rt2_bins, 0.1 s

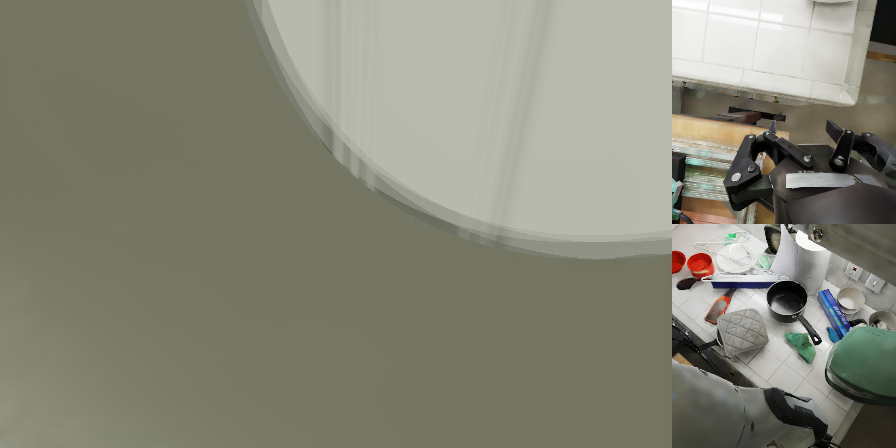R 176 -317 48, 27 8 -96, 17 -98 -3, 84. Camera -1058 1280 964, 31 -78 -54, -93 -37 0

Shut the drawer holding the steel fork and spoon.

1 128 128 128 128 128 128 1
